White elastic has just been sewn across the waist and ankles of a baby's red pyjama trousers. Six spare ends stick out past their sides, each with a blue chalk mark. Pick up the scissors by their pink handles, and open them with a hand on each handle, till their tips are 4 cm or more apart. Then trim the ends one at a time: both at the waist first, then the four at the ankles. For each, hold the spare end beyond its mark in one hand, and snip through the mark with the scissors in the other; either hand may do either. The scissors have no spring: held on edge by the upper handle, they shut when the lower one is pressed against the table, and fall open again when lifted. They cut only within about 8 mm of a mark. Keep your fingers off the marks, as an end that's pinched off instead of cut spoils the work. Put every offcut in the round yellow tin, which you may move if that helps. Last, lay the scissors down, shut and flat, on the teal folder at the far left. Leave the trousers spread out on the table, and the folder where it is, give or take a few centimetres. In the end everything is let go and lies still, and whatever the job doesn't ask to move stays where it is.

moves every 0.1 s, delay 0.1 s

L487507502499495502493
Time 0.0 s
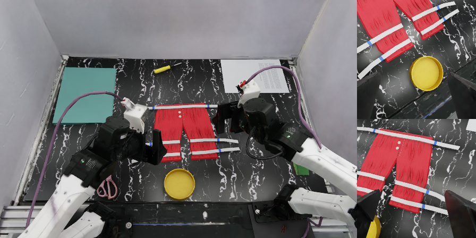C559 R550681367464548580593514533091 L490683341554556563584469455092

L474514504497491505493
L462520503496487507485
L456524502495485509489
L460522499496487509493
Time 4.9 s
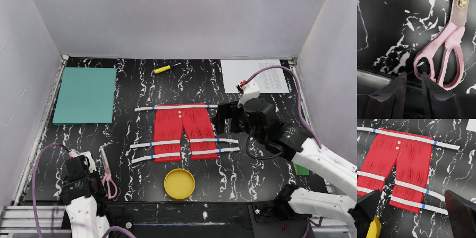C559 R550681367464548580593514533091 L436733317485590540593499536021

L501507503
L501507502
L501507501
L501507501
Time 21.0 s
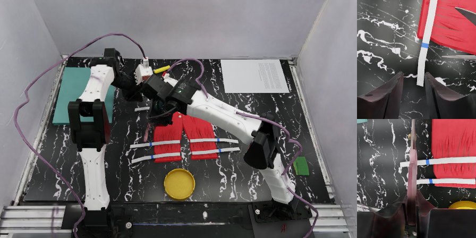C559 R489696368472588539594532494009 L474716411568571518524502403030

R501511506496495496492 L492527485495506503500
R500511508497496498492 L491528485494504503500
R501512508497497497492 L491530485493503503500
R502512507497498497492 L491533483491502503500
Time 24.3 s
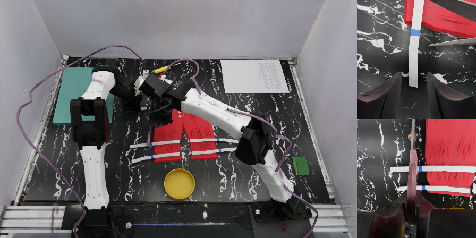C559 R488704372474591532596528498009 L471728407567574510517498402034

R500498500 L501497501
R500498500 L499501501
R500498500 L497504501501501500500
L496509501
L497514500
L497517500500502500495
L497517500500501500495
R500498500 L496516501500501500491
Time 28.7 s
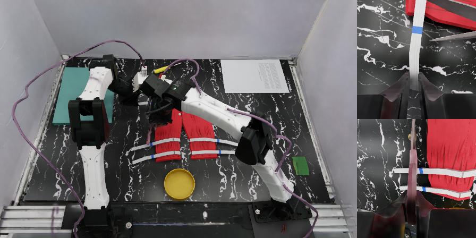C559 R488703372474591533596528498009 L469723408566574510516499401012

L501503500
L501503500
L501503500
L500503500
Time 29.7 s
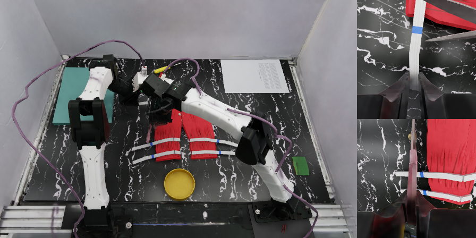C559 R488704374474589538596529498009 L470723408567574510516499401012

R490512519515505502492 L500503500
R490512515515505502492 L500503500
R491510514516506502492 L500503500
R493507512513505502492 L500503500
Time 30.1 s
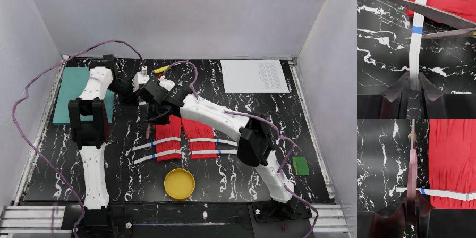C559 R487708377476584548596529498009 L470723408567574510516499401012

R494507509512505501492 L500503500
R495507507510505501492 L500503500
R498509505510505500492 L500503500
R498509503508504500492 L500503500
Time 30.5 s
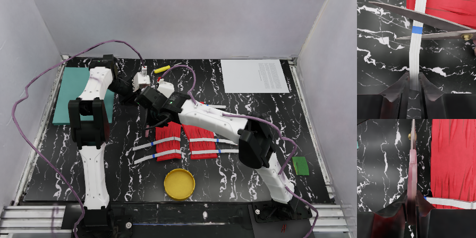C559 R485710378477580556596529499009 L470723408567574510516499401012

R499510502507503500492 L499503500
R499509502507503500492 L500502499
R500508502506503500492
R500505503505503500492
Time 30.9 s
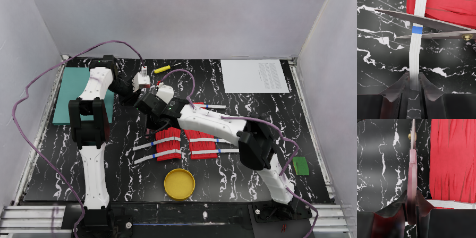C559 R485712377478577559596528499009 L470724408567574510516499401012

R499503504504503500492
R500503504503503500492
R500503504503502500492
R500503504503502500492
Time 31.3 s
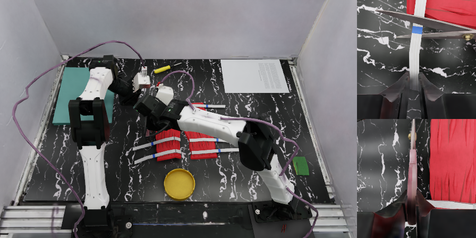C559 R485712377478577560596528499009 L470724408567574510516499401012

R500504504503502500492
R500503503
R500502503
R500501503
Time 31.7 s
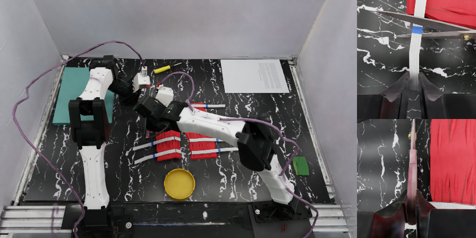C559 R485713377479576562596528499009 L470724408567574510516499401012

R501500503
R500500503
R500500502
hold
R497501505505502501492
R495501508510504503492
R494505508513505503492
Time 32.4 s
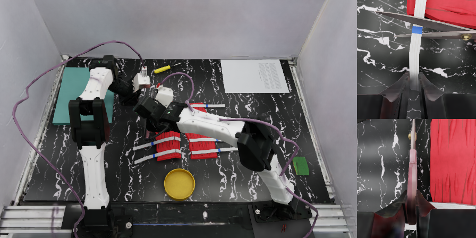C559 R485714377479574563596528498009 L470724408567574510516499401012

R494507507515506503492
R494506505515506503492
R495506504515506503492
R497507501514506502492
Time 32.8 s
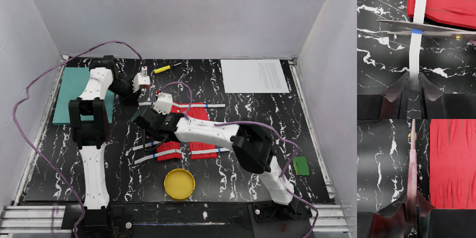C559 R484718377482566573596529498009 L470724408567574510516499401012

R499510500512505502492
R501510499508503500492
R502511496505501499492 L498499501
R502511496503500499492 L498499502
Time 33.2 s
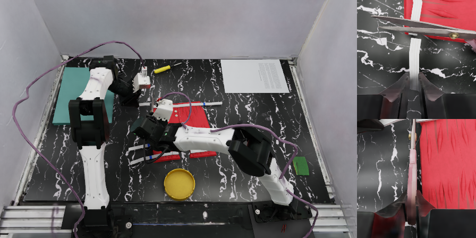C559 R484720377485555582595531497009 L470724407567573509516498401012

R502514494 L498499502
R502515492500499497492 L498499502
R502513492500499497492 L498499502
R502514492499498496492 L499499502
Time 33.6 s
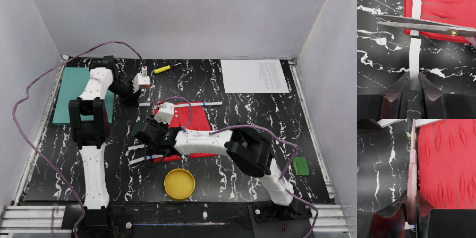C559 R484721377485552584595532497009 L470724407567573509516498401012

R503517493499498496492 L498499502
R503516494498498495492 L499499502
R503515494497498496492 L499499502
R502514494497498495492 L499499502
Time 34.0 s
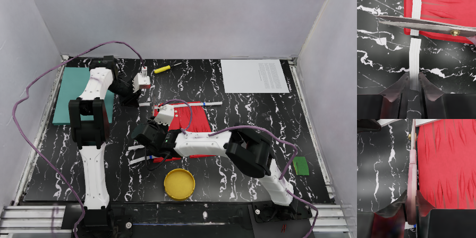C559 R484722376486550585594533497009 L470724407567574509516498401012

R502514494497498495492 L499499502
R502514494497498495492 L499499502
R502514494497498495492 L500499502
R502514495497498496492 L500499502
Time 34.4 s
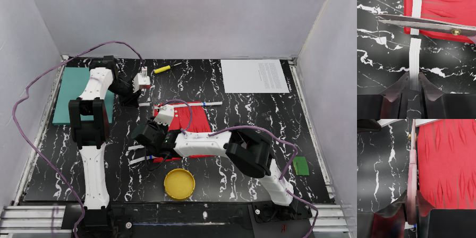C559 R484722376486550585594533497009 L470724407567574509516498401012

R502514495497498496492 L500499502
R503513496497498496492 L500499502
R503513497497498496492 L500499502
R502512497497498497492
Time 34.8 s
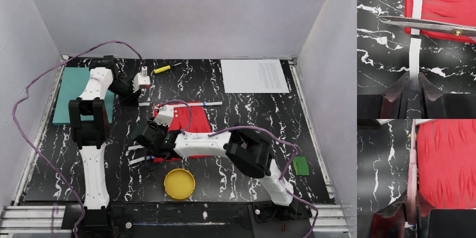C559 R484723376486550585595532497009 L470724407567574509516498401012

R501510497497498497492
R501507498
R501504499
R501504499
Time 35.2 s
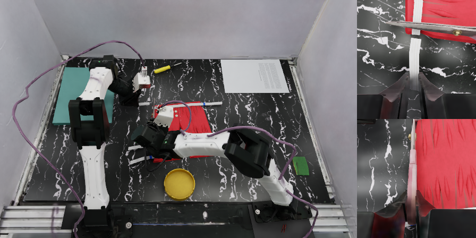C559 R485724375486552585595530497009 L470724407567574510516499401012

R500504499
R500504498
R500504498
R500504498
R500504498
R500504498
R501504498
R501504499
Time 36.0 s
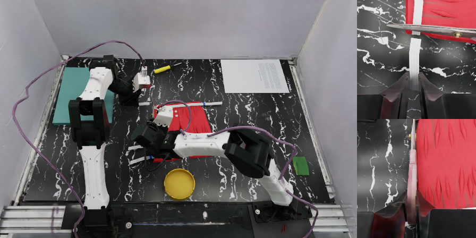C559 R484724375485552584595530498009 L470724408567574510516499401012

R502504499
R502503499
R502503499
R502503499
R500493500501500501492 L498497499
R497483502501500503492 L496493499
R498468501501500506492 L497487496
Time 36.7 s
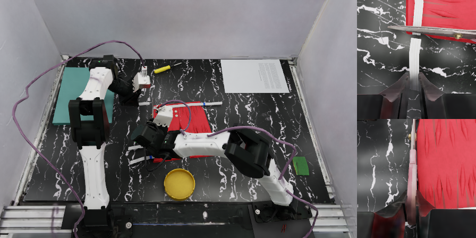C559 R484724375485552584595530498009 L470723408567574510516500401012

R498454500501501509492 L500483492498499501490
R499440499501502513492 L501480487496499501490
R498440501503503513492 L501481488497499501490
R500418501503504520492 L508467485498496503490
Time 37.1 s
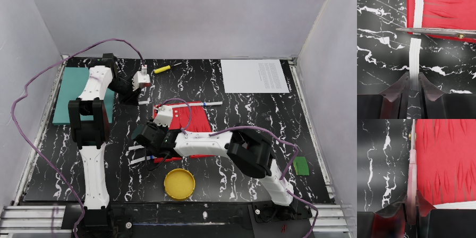C559 R485724372484558580596527499009 L470721407566574510516499401012

R497420505505505521492 L507471487498496502490
R496424508506505521492 L506476488498497502490
R498412507506506525492 L512473483497495502490
R498423509506507523492 L508484485495495503490
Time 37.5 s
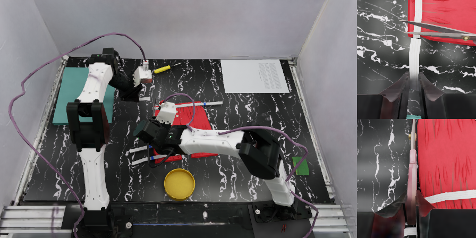C559 R487716370481561577595530499009 L471714406565575512518501402012

R507410505504506525492 L518474476495491504490
R505417507506506524492 L516479478496493503490
R503427509507506522492 L511486481496494502490
R509421506505506523492 L515480481497491503490
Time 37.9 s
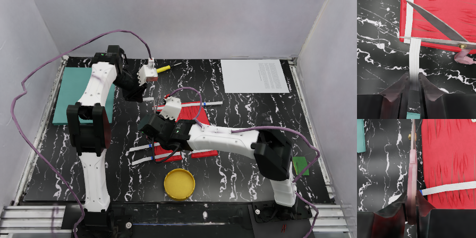C559 R489706368477562575593537498009 L477707402562577513522499402012

R521433501503505517492 L519487474495488505490
R534437497501504512492 L524487465493485506490
R542438496501503510492 L529484462494485506490
R530444500503503510492 L520488475497487505490
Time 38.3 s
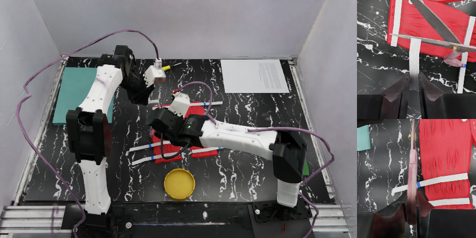C559 R496699365475565571592539497009 L483702394558580515530496405012

R530452501504503509492 L514496475496485505490
R532460501504502506492 L513504473496484506490
R540464499504501504492 L515507465495482507490
R531461503506501506492 L513502474497486505490
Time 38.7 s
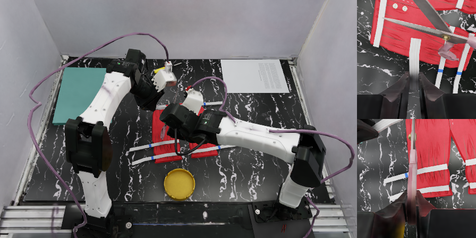C559 R508695361478572566594534495009 L490700383550585517542494409012

R528458505507502508492 L515500475500485504490
R525460506507502510492 L513503475501483503490
R530465506506502509492 L512509466500481504490
R523467508507502509492 L510506475501485503490
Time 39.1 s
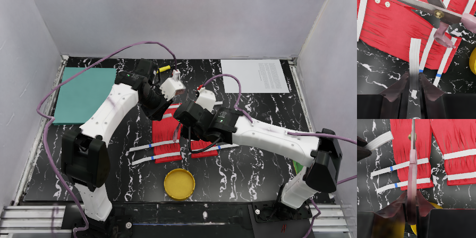C559 R517693359478574564595531496009 L495700375546586521550495413012

R518465509508502512492 L512505477503485501490
R513466509508502514492 L511508477503484500490
R515469509507502515492 L512513469502482500490
R509467511509503515492 L511509477503486499490
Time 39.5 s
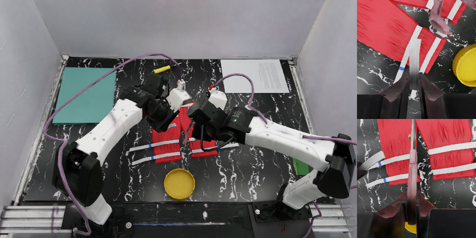C559 R527693358478577560595530495009 L500702363541587526560496420012

R504466513509503518492 L512508478504486497490
R499468513509503519492 L511511478504485495490
R500470514508503521492 L511517471503484495490
R496467516509504520492 L510513478503488496490
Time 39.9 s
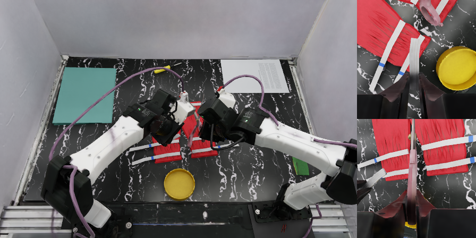C559 R531694357476579557594534493009 L504704352540586532567496426012

R491465516510503523492 L511513480503489494490
R488464517510503525492 L510516480502488493490
R488467517509503526492 L510522471501488493490
R488465518509504524492 L509517478501490494490
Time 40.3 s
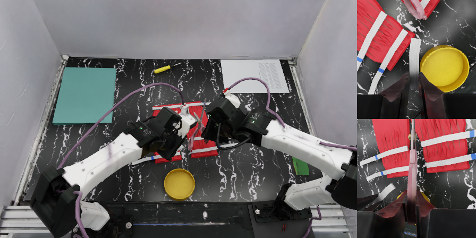C559 R533695356470579554591540492009 L507707344541584534571494430012

R484462519509503526492 L509517481501491493490
R481461519509503528492 L508521482501490492490
R481462519508503530492 L506527476500491492490
R479460519507503533492 L507532473499493492490
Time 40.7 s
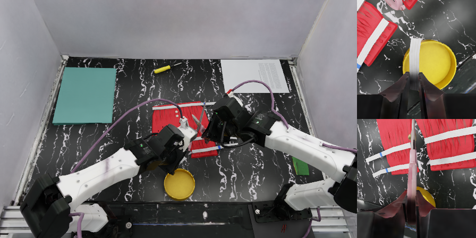C559 R533697357463578550587548489009 L509713335544583535573489433012

R476456520507501536492 L508533478500492491490
R476453520509501533492 L507526488501492493490
R475448521509500535492 L505529497502493494490
R474443520510499537492 L506530506503494495490
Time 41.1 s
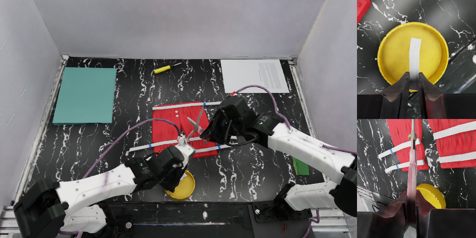C559 R532699357451575544578560485009 L510722325547582533574484435012

R476439521510498539492 L504531508503495496490
R477436520510496540492 L502529507503496498490
R479431519511495539492 L503517508503497498490
R481429518512494538492 L503508508504497497490
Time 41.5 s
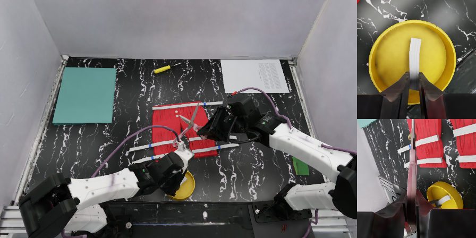C559 R528696360432563538561577481009 L511731325548581534575482436012

R485431516513493536492 L502505507503497498514
R489434514513493533492 L499506505503497499513
R493439514514493530492 L497508503502497500512
R496443513514494527492 L496508503502497501500
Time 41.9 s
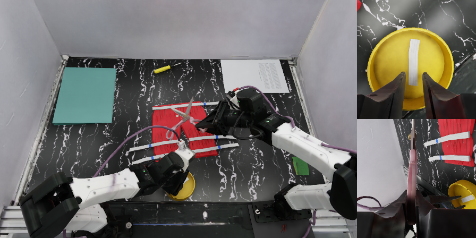C559 R527689362420549534545587482009 L512730326550579536575481436024

R499447513514495524492 L496494502501497501500
R502451512514496521492 L498477502
R503454513515498518492 L502462506501497497500
R504457513515499516492 L507449510501496492500
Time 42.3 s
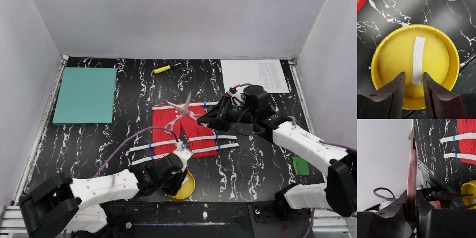C559 R528685365412538530534592483009 L511729326548579537576483438024

R503461511514500514492 L506458509501497493500
R504464512514501513492 L500469508497495493500
R505466513514502512492 L496477506494494493500
R506467515513503511492 L495479508491492490500
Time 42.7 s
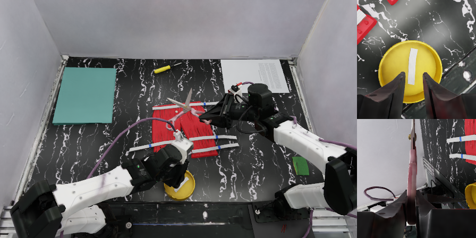C559 R529684366410533530529594483009 L512718330552574542578478441024

R507468516513503510492 L498476510491491487500
R506468516514504509492 L501477512490490484500
R506469515514504508492 L503479512490490482500
R505469514514504508492 L504480515489489480500
